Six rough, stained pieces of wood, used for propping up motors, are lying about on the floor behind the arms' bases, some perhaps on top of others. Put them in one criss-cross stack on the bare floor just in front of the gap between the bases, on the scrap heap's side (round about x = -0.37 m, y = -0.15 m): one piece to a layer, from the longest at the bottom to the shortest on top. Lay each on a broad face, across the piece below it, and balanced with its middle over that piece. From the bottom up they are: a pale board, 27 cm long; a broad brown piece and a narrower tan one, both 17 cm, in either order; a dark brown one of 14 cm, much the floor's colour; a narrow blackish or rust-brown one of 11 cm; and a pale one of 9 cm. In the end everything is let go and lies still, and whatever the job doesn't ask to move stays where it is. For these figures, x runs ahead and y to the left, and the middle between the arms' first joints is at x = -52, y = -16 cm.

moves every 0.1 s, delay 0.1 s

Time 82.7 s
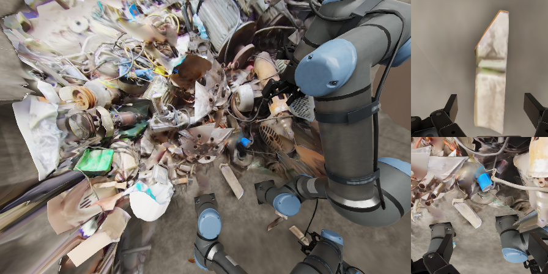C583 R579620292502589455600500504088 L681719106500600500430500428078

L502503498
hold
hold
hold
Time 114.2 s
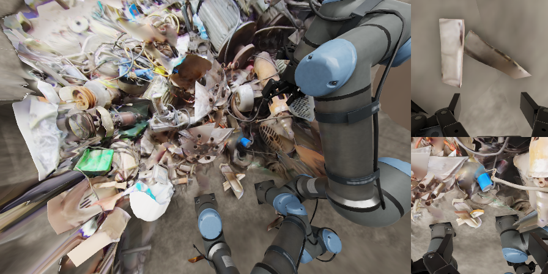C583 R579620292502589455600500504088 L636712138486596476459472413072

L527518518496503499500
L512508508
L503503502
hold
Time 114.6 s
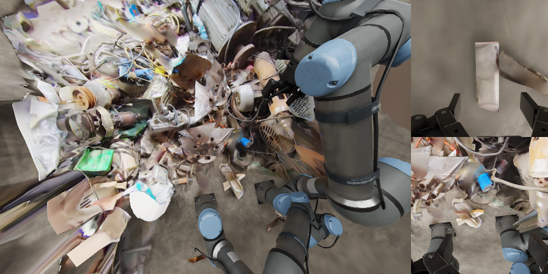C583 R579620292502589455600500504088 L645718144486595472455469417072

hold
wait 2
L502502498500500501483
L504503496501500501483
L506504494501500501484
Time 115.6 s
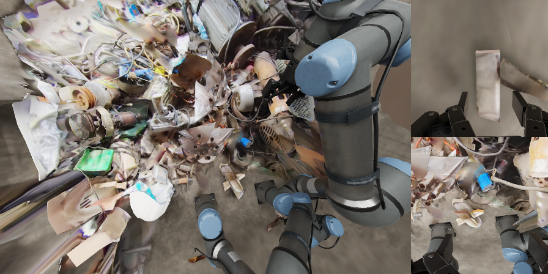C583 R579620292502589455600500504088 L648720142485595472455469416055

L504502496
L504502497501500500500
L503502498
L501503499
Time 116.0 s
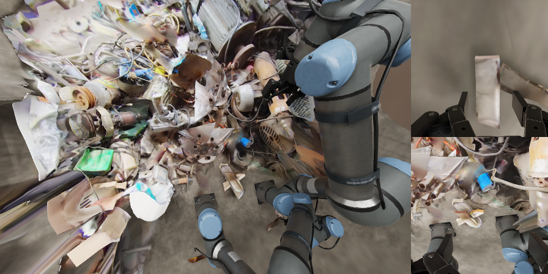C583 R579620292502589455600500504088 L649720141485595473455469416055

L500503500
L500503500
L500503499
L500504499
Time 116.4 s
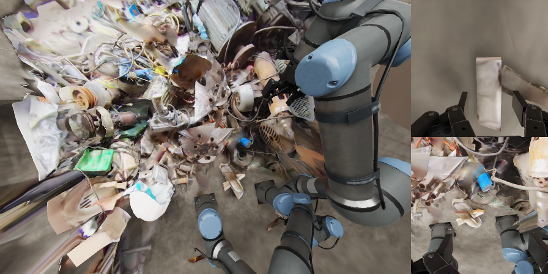C583 R579620292502589455600500504088 L649721141485595473455469416055

L500504499
L499503500
L499503500
L499503500
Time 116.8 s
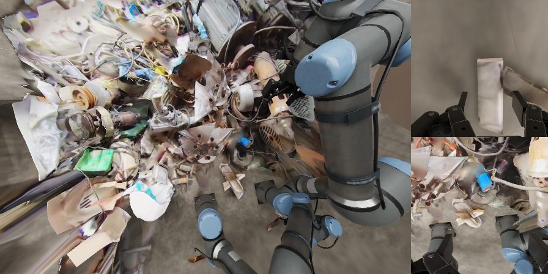C583 R579620292502589455600500504088 L649722141485595473455469416055

L500503500
L500503500
L500503500
L500503500
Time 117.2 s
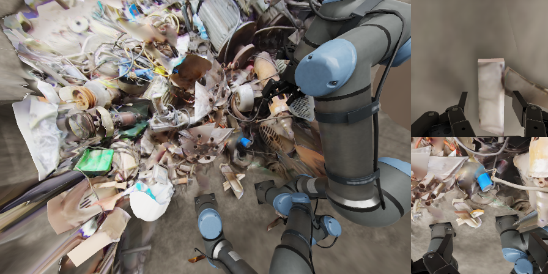C583 R579620292502589455600500504088 L649723141485595473455469416055

hold
hold
hold
hold
L499500500500500500460
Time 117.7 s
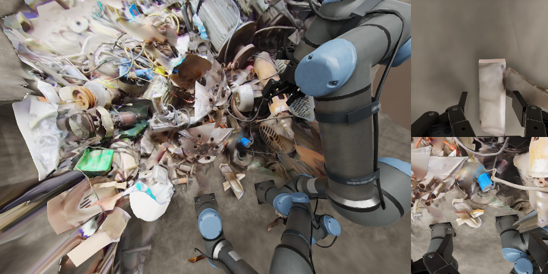C583 R579620292502589455600500504088 L649724141485595473455469416055

L499500500500500500460
L500499500500500500460
L501499500500500500463
L501496500500500500474
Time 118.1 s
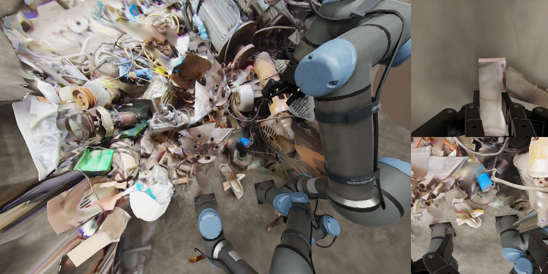C583 R579620292502589455600500504088 L649724141485595473455469416026

L500495500500500500475
L500489500500500499475
L500485500
L501483500
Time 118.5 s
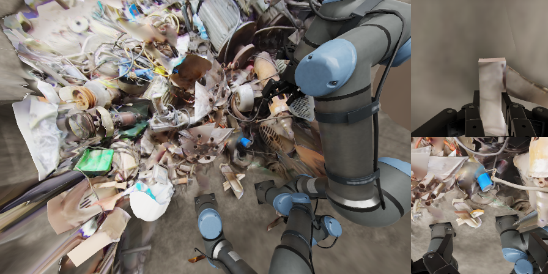C583 R579620292502589455600500504088 L649721141486595473455470416026

L501490500
L501495500
hold
hold
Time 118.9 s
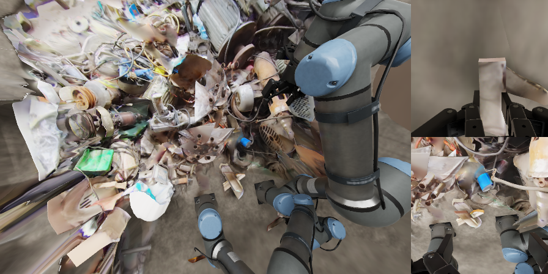C583 R579620292502589455600500504088 L649718141486595473455470416026

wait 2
L503500491503500500490
L509500469509501498490
L516499440517502495490
L517497418520502491490
L514495415518502488490
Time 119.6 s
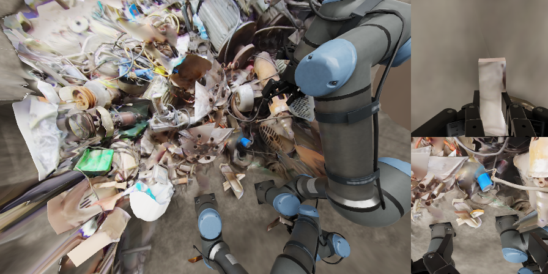C583 R579620292502589455600500504088 L653718128489598486453483414026

L508495436512501490490
L503498468506500495490
L501500492
hold
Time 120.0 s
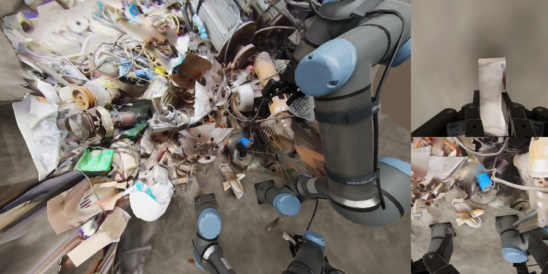C583 R579620292502589455600500504088 L656716108500600500451500413026

hold
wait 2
L500504500
L500506500
L500508500
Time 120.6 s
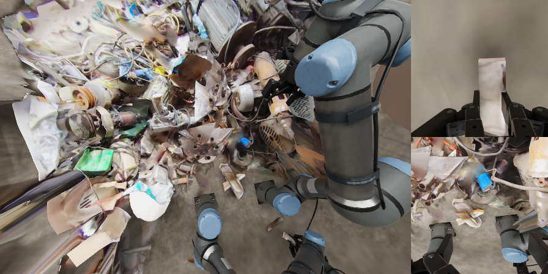C583 R579620292502589455600500504088 L656717108499600500451500413026

L499508500
L499508500
L499507500
L499507500
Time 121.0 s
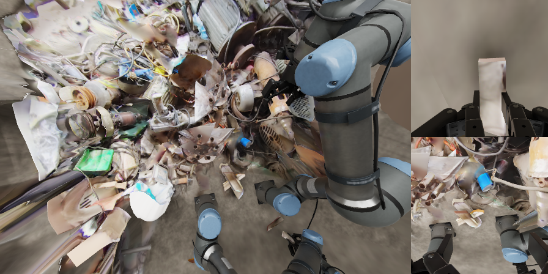C583 R579620292502589455600500504088 L656720108499600500451500413026

L499506500
L499505500
L499504500
L500505500
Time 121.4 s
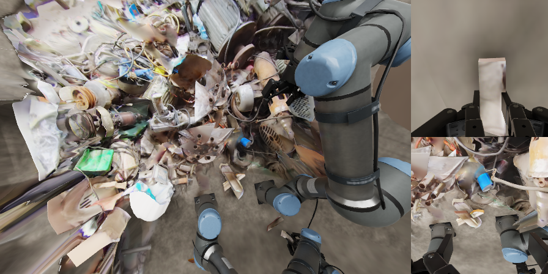C583 R579620292502589455600500504088 L656721108499600500451500413026

L500505500
L499504500
L499503500
L499503500
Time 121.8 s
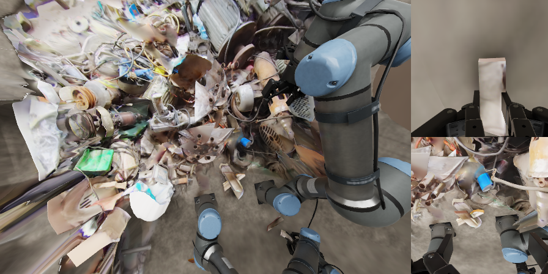C583 R579620292502589455600500504088 L656723108499600500451500413026

L500503500
L499503500
L499504500
L499504500
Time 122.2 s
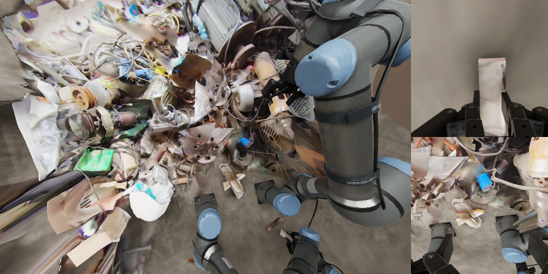C583 R579620292502589455600500504088 L656723108499600500451500413026

L499504500
L499503500
L499503500
L500502500
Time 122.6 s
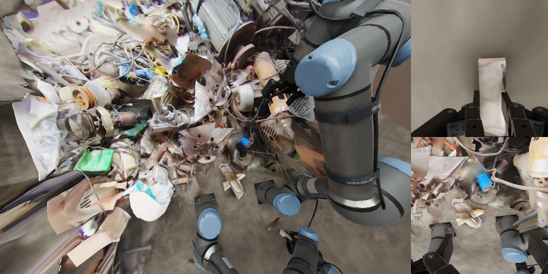C583 R579620292502589455600500504088 L656724108499600500451500413026

hold
hold
hold
hold
L500500500500500500527
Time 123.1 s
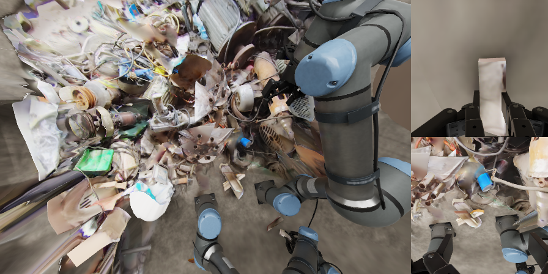C583 R579620292502589455600500504088 L656725108499600500451500413026

L500500500500500500527
L500499500500500500527
L500498500500500500518
L500494500500500500506
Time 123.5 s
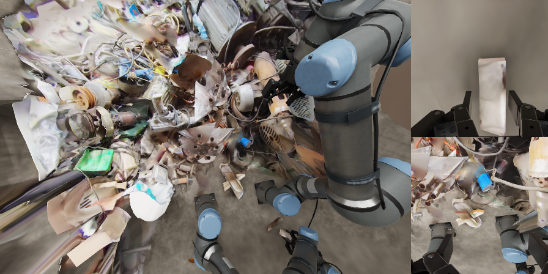C583 R579620292502589455600500504088 L656725108499600500451500413053

L500489500
L500486500
L500486500
L501486500
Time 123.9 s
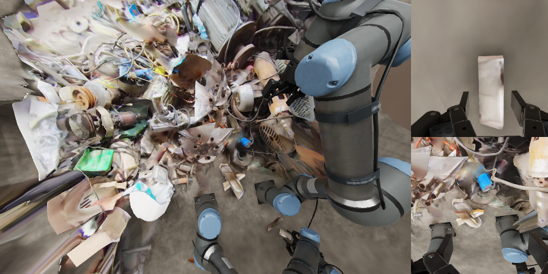C583 R579620292502589455600500504088 L655722108499600500451500413052

L501486500
L501490500
L501495500
L501498500
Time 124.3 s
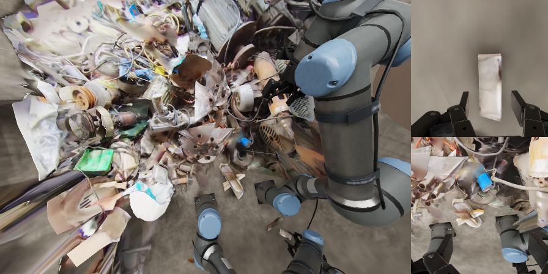C583 R579620292502589455600500504088 L655718108499600500451500413052

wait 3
L500499501500499500500
L497499504500494500500
L494498508500487500500
L490498513500479500500
L488498516500474500500
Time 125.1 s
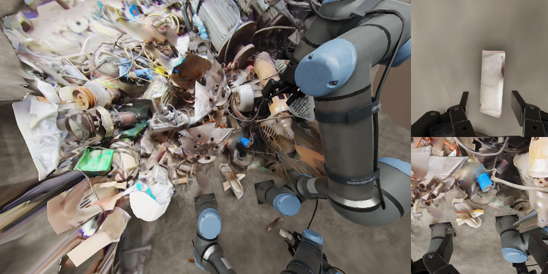C583 R579620292502589455600500504088 L654717110499600500463500407052

L485499519500470500500
L483499520500467499500
L481499521500465499500
L481499520500464500500
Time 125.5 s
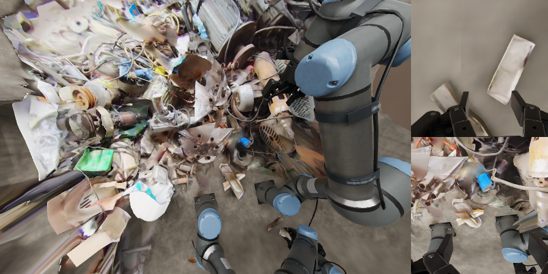C583 R579620292502589455600500504088 L648717117500600500502500400052

L481499520500465500500
L482499518500468500500
L483500516500471500500
L486500513500475500500
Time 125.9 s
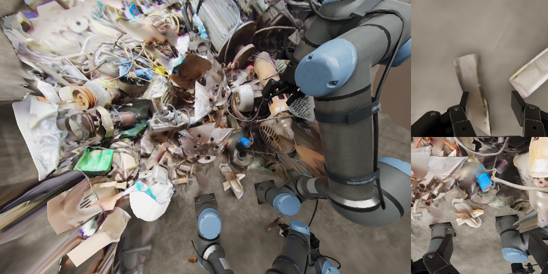C583 R579620292502589455600500504088 L641716124500600500542500409052

L489501509500481500500
L493500506500488500500
L497501503500495500500
hold
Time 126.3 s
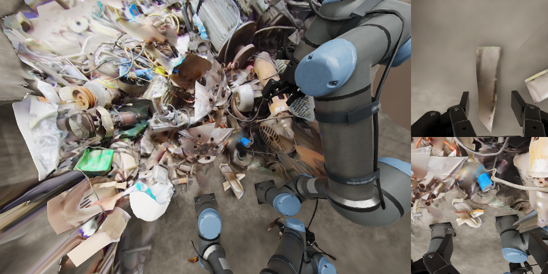C583 R579620292502589455600500504088 L639716126500600500558500419052

hold
hold
hold
L499504500
L500507500
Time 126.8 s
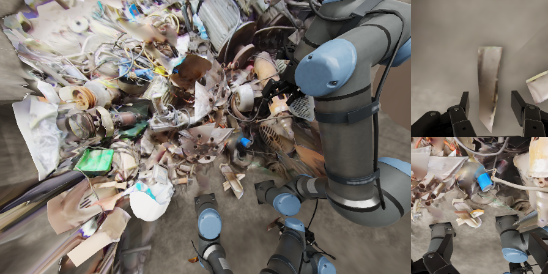C583 R579620292502589455600500504088 L639717126500600500558500419052

L500509500
L500509500
L499508500
L500508500
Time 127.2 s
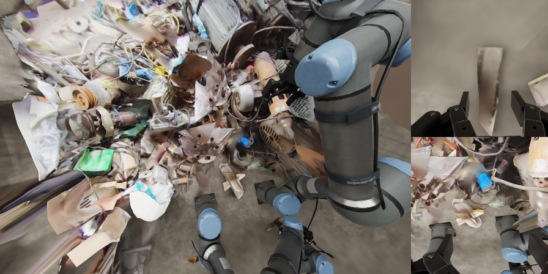C583 R579620292502589455600500504088 L639719126500600500558500419052

L500507500
L500506500
L499505500
L499505500
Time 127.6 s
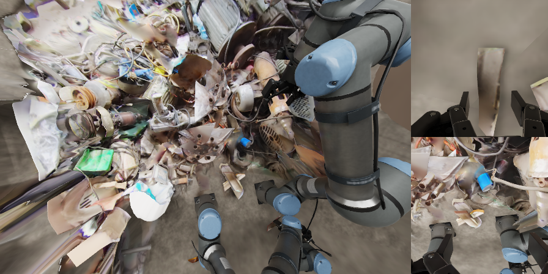C583 R579620292502589455600500504088 L639721126500600500558500419052

L500505500
L500505500
L500504500
L500504500
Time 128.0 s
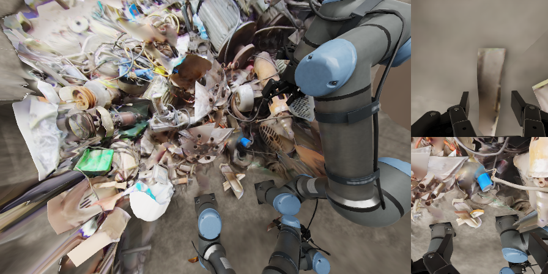C583 R579620292502589455600500504088 L639723126500600500558500419052

L500504500
L500504500
L499503500
L499503500
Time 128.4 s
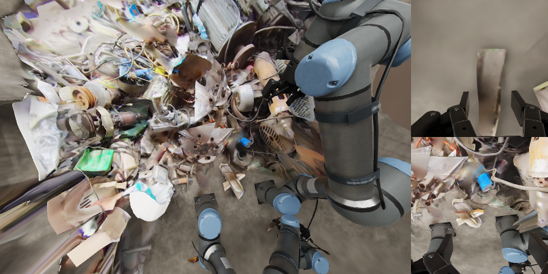C583 R579620292502589455600500504088 L639724126500600500558500419052

L499504500
L500504500
L500504499
L500504499
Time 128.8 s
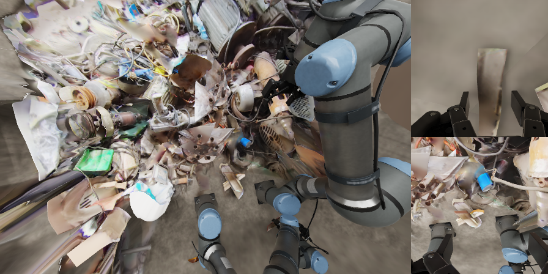C583 R579620292502589455600500504088 L639725126500600500558500419052

L500503500
hold
hold
hold
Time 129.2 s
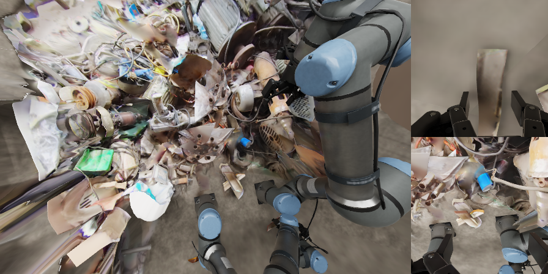C583 R579620292502589455600500504088 L639725126500600500558500419052

hold
L499500500500500500460
L500500500500500500460
L500500500500500500460
L501499500500500500465
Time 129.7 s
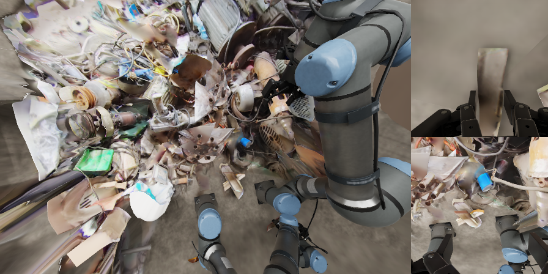C583 R579620292502589455600500504088 L638725126500600500558500419031

L500497500500500500469
L500495500500500500469
L500489500500500500469
L501485500
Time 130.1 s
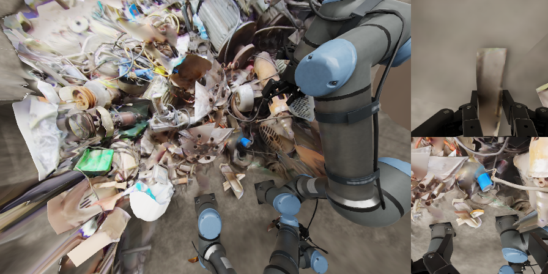C583 R579620292502589455600500504088 L638724126500600500558500419031

L501483500
L501490500
L500495500
hold
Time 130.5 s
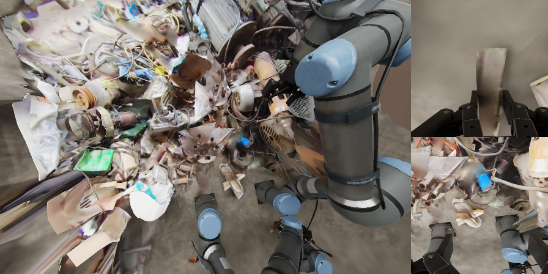C583 R579620292502589455600500504088 L638720126500600500558500419031

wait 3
L497497501
L489488505500502500490
L477477511500505500490
L463467516500508500490
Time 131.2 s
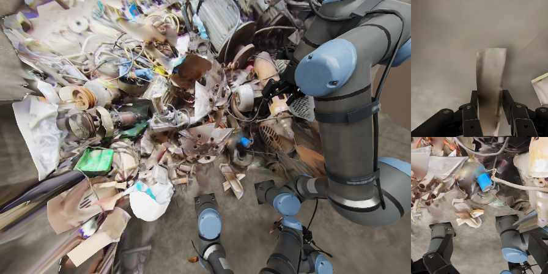C583 R579620292502589455600500504088 L635716128500600500556500417031

L451462519500510500490
L441462520500511500490
L434465519500512499490
L428472516499512499490
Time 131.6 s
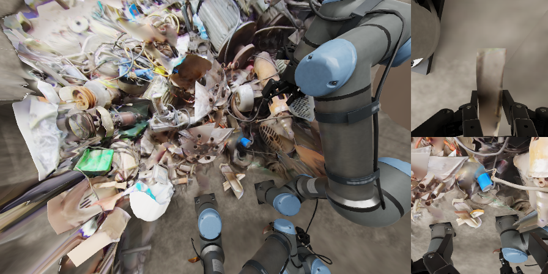C583 R579620292502589455600500504088 L615703135500600500545500411031

L427480513499513500490
L429489509500513500490
L435497505500512500490
L443504502500511500490
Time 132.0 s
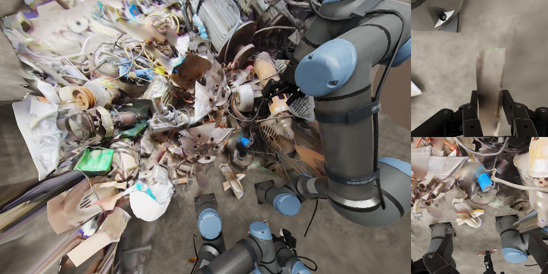C583 R579620292502589455600500504088 L590697138500600500530500405031

L454507500500509500490
L466508499500507500490
L479506500500504500490
L491503500
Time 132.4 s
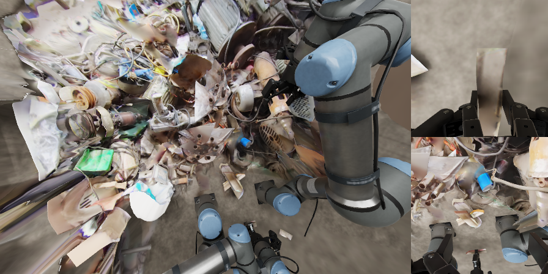C583 R579620292502589455600500504088 L576700138500600500521500402031

L498501500
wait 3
L501501502
L504502510500499500490
L508503522501497499490
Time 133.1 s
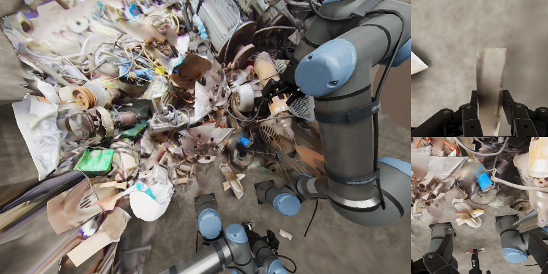C583 R579620292502589455600500504088 L576700139500600500520500402031

L510504534501495499490
L510505545502493499490
L508505554502492499490
L504506561503491499490
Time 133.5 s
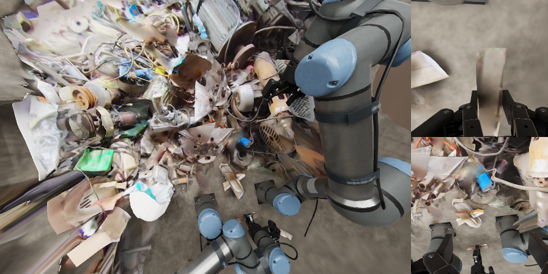C583 R579620292502589455600500504088 L579702154501600502528501404031

L497506565503491500490
L490506566503491501490
L484506565503491501490
L479506561503491501490
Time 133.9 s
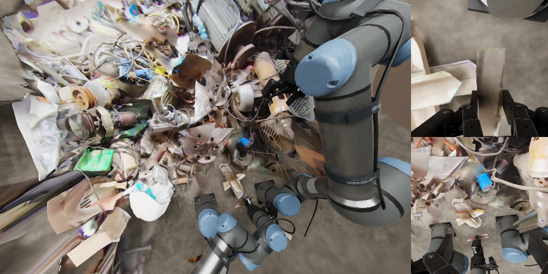C583 R579620292502589455600500504088 L578703175501600505537504407031

L475506555503492502490
L473505547502493502490
L474504538502494502490
L479503527501495501490
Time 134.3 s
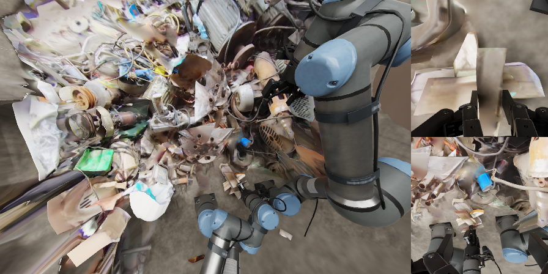C583 R579620292502589455600500504088 L568705195498600508547508412031

L486502517501497501490
L494502507
L498501502
hold
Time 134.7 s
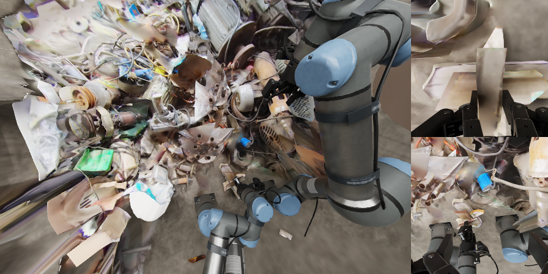C583 R579620292502589455600500504088 L565706200497600509549509413031

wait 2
L500502500
L499503500
L499504500
L499503500
L500503500
